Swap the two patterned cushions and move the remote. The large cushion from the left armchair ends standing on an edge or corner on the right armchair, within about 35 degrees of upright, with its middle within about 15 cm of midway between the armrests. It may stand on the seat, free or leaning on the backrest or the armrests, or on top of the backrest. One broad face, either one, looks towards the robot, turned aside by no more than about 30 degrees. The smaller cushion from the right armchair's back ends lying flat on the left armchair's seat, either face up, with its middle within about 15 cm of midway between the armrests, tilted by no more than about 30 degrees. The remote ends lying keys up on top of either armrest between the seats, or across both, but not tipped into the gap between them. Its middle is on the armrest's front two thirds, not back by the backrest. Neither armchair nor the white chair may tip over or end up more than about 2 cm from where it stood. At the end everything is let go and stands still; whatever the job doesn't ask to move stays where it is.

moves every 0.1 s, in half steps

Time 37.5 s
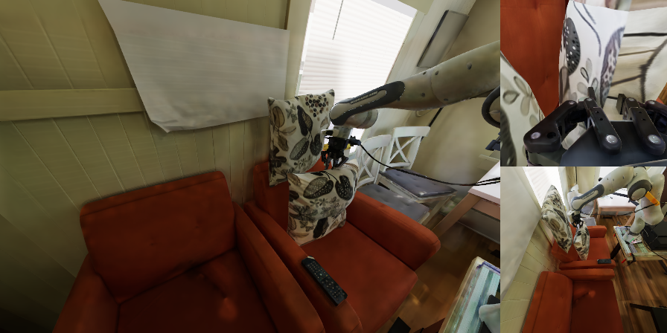C531 R605608425488596477551486415037e640501331

R499504502502500501529
R499508497500500500517
R500510496500500500506
R500500500
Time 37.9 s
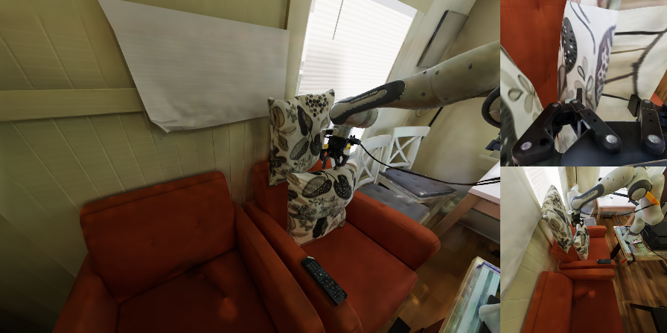C531 R605607425488597477551486415061e640501331

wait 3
R504486500
R506472501
R512446502
R518422500
R529394501499500502500
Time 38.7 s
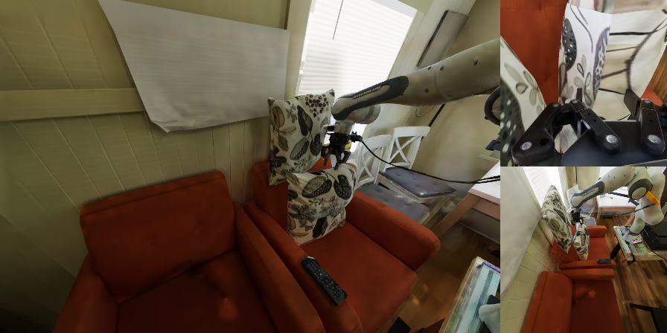C531 R606601426487596477551486415061e641500331

R537374503499502502500
R557372512497510514500
R574378523495518527500
R584398528490526540500
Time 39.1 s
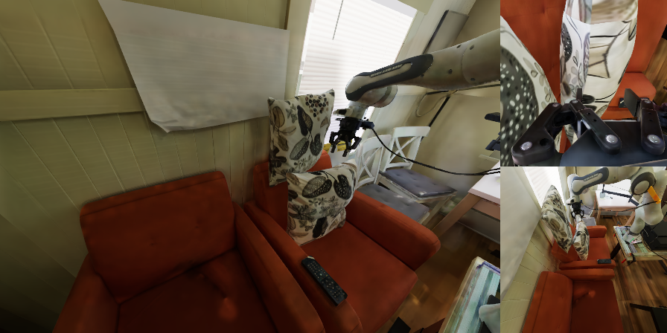C531 R613583428477594476547489412061e648495329

R584412533490528549500
R583424535489528551500
R576428535491528552500
R563428540491526552526
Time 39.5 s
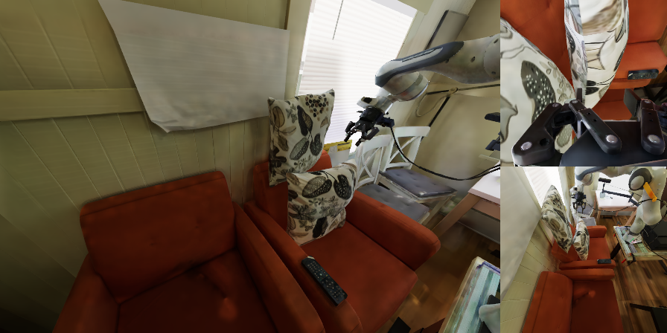C531 R627570434448583477533495406061e659494332

R555426545492526550526
R544424555490526549526
R537428567490526549514
R525432581488526548500
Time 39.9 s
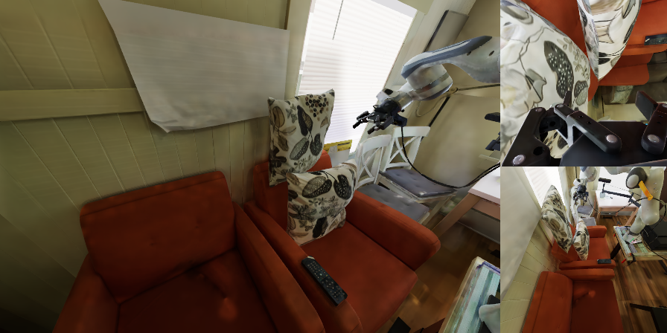C531 R634556440424563484520499402087e668495336

R517436592487528547500
R503436606485528546500
R495434613485528546500
R482430620485526546500
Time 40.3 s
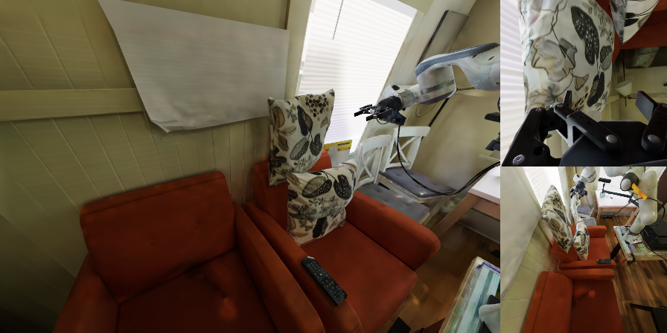C531 R635542455408539495504497400087e675502343

R477428626484526548500
R476436619485524542500
R477446612487522538500
R480458598489518530500
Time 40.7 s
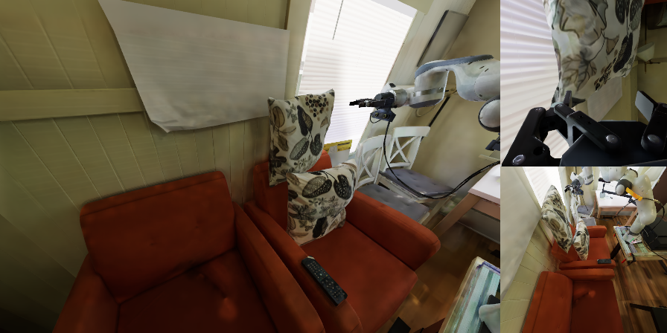C531 R632530470401516504494491401087e679512349

R485466585490516524500
R490478567491514518500e518558530
R494486554493512512500
R500494538495508509500
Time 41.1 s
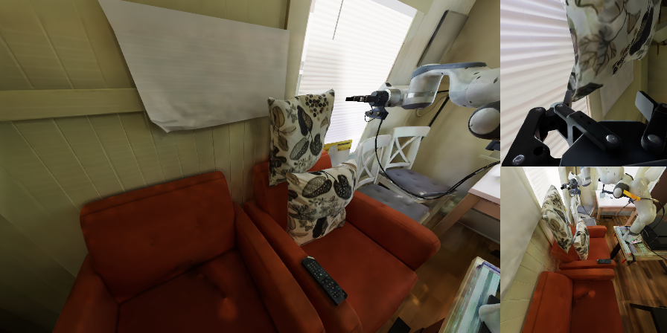C531 R630525477401507509490488401087e681518353

R504502527495506504500
R505508521496504500500
R503512520496504500500
R501512519496504500500
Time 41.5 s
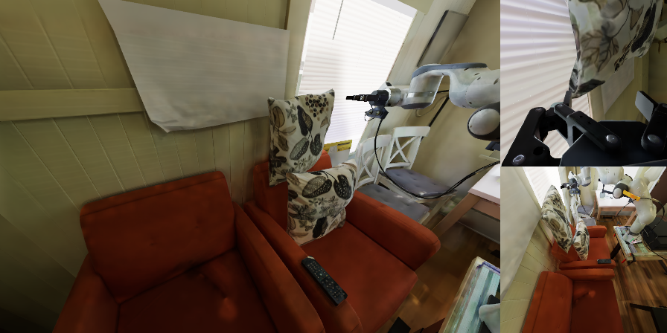C531 R630524478401506510489488401087e681519353

R501514519496504500500
R501514516
R502510510
R502506505
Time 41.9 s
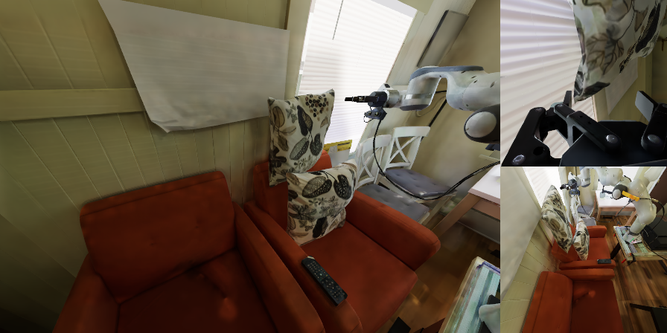C531 R630526480401505511488486402087e682521354

hold
hold
hold
hold
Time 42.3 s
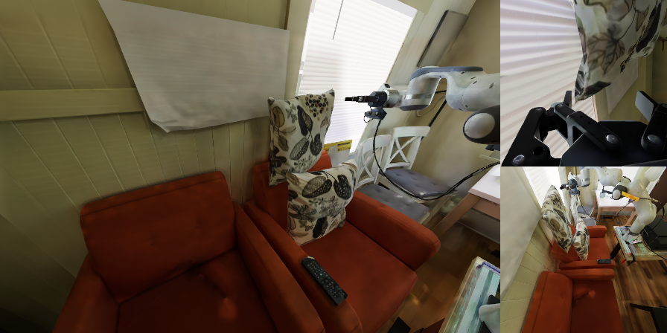C531 R630526481401505511488486402087e682522354

hold
hold
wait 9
R476500499
R451502499498498499500
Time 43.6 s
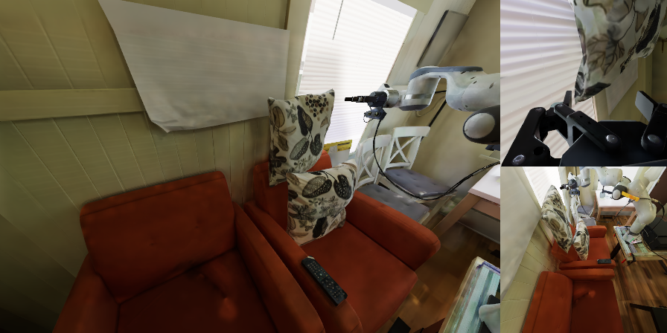C531 R629526481401506511488486402087e681522355

R430506500
R417508499
R414508500498498499500
R417508499500496500500
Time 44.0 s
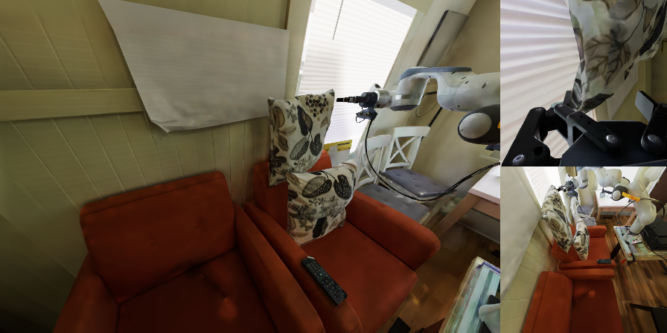C531 R617527481401506509490485402087e677522355

R426506499
R432506500
R443508502
R450508501
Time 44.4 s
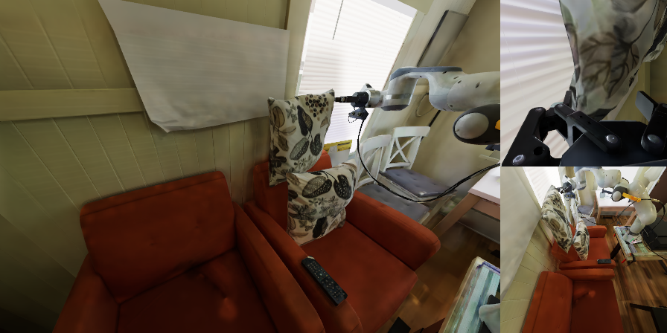C531 R606527480401506508491485401087e672522355

R458508498
R462506498
R467504490
R467502481501498498500
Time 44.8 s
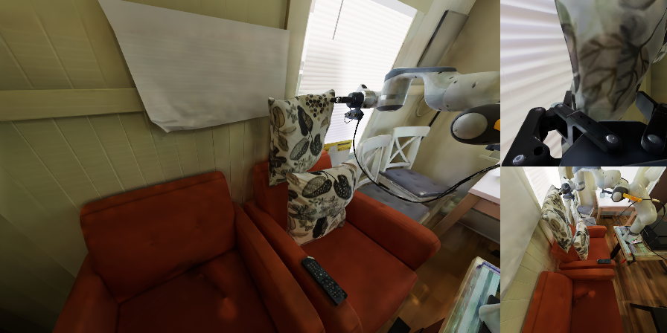C531 R601528480401506508491485402087e670522355

R468502470
R469500461
R469502456
R469502452504498497500
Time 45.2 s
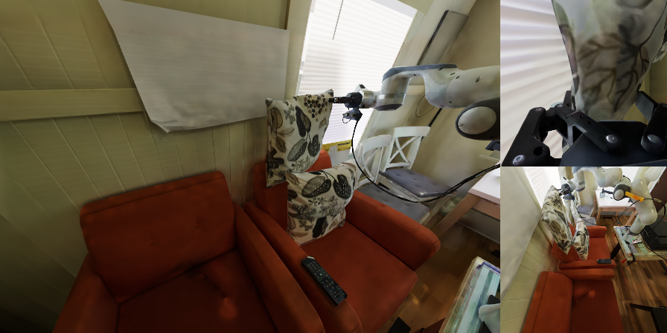C531 R597528477400506507492484402087e668517352

R470502450
R471502451
R471502451
R472502449505500498500
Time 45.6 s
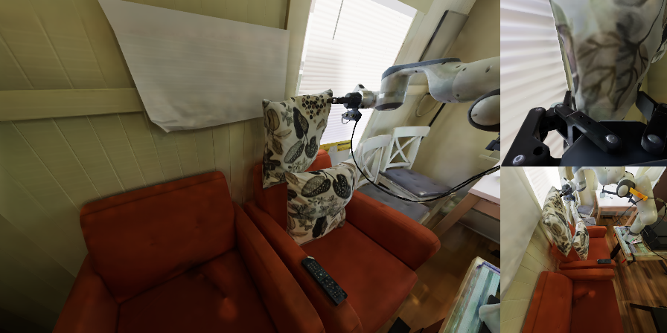C531 R593528472400507506493485401087e666511349

R472502449
R474502450
R482502461
R490502472
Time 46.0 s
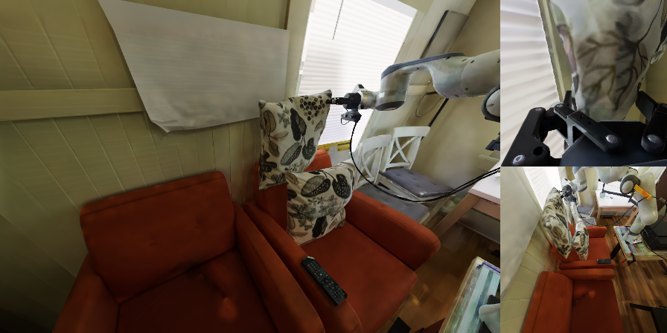C531 R590528467400507506493486401087e665505344

R496502482
R498502487
R498500490
R497500492
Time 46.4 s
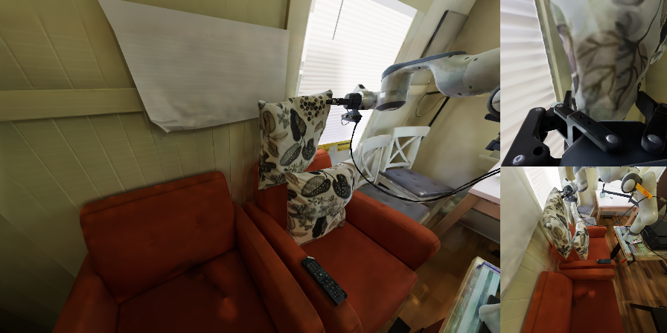C531 R590528465400507506493486401087e665503343

R498500495
hold
hold
hold
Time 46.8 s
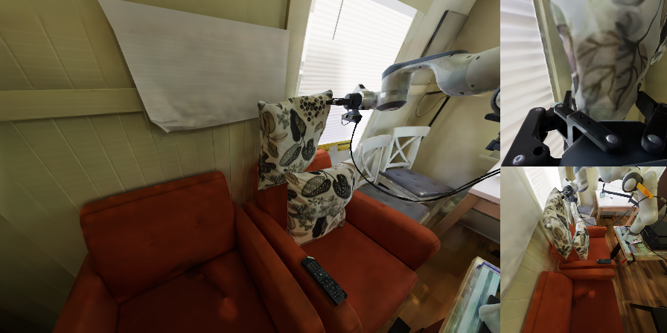C531 R589528464400507507493487401087e665502342

hold
hold
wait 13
R485498494502492501500
R473500488504486500500
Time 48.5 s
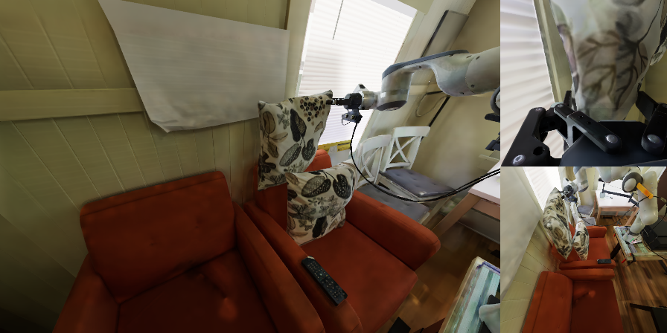C531 R589528464400507506493487401087e664503342

R460500481506482501500
R452506479507478499500
R450514478507476499500
R452518479508476497500
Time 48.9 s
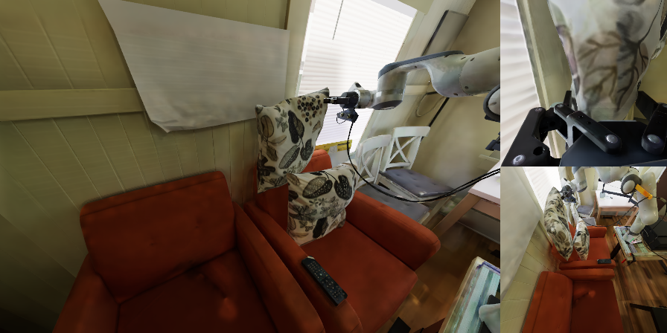C531 R583526460400506498501490401087e663505344

R454520480508476497500
R456522481509476496500
R464524483507482495500
R470526489505486496500
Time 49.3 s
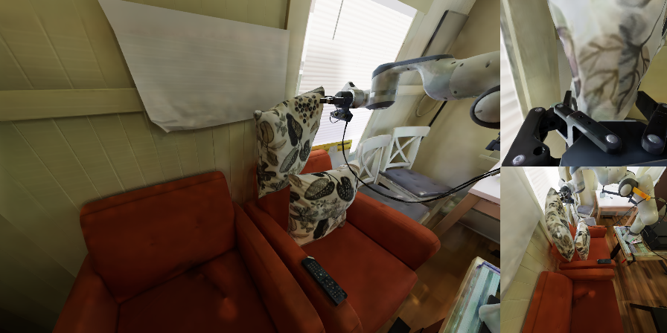C531 R576525457401505490510493401087e661509346

R476528490503492495500
R479528489503494495500
R486528493501494494500
R491528495501496494500
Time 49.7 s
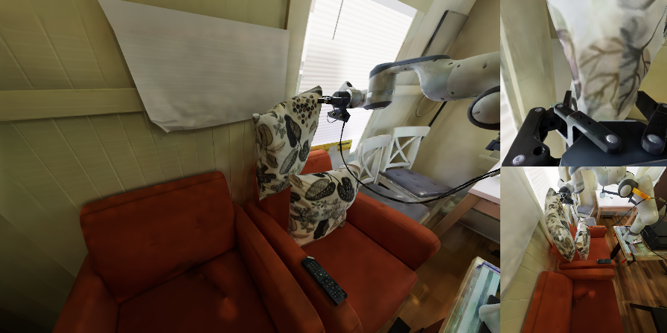C531 R573525456401504488512493401087e660509347

R498530499501496494500
R500528500501498494500
R502528501501498494500
R501528503501498494500
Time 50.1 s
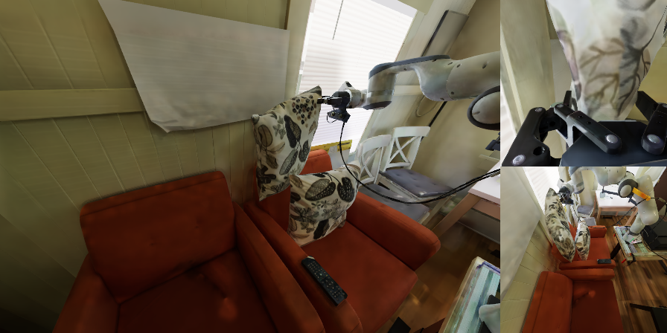C531 R573526455401505487512493401087e660509347

R501526503503498495500
R501524503
R503522504
R502522505
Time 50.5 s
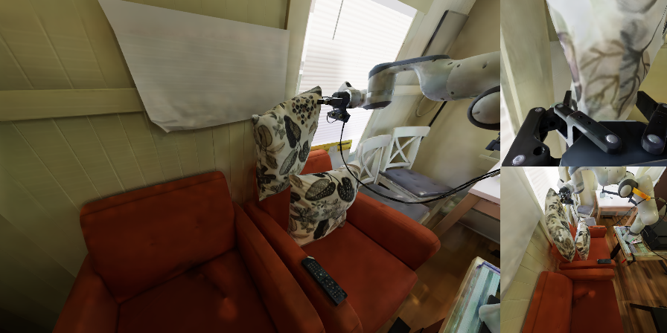C531 R573526455401506487513494401087e660509347

R502522505
R502520505
R501520507501500498500
R501520507499502497500
R499518511499506497500
R498518512497510496500
R496518516496516495500
R494516515495520497500
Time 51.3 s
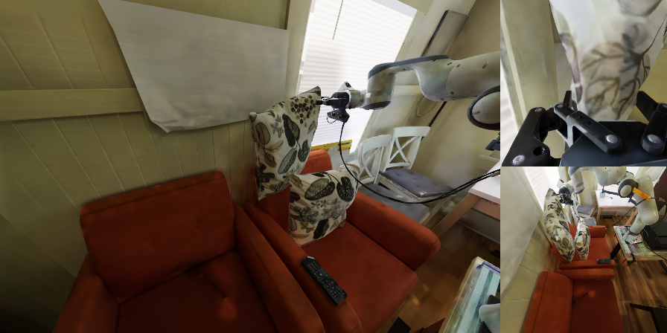C531 R572527457401507490509493401087e659509346

R493512512493524496500
R491510509492526498500
R491506504490528497500
R492506503491528500500
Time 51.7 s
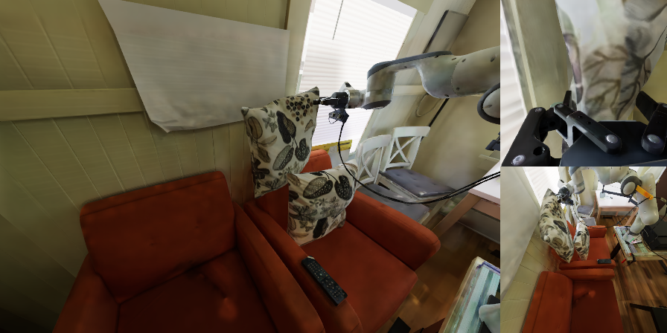C531 R571528460400509499500492400087e659506344

R496506500491528500500
R501506498490526502500
R505506496493524501500
R507504495493522501500
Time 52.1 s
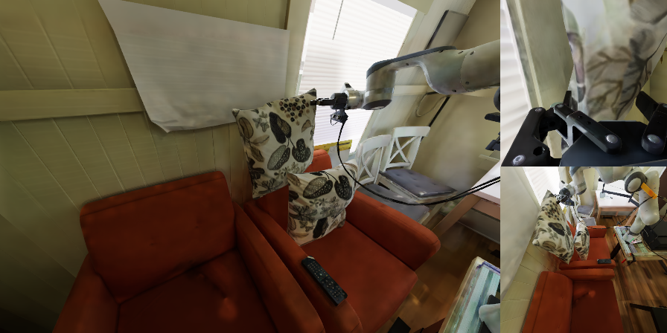C531 R569530461401511510489488401087e657500339

R509494496495520504500
R511480492497516505500
R512472490499512506500
R514472491499510506500
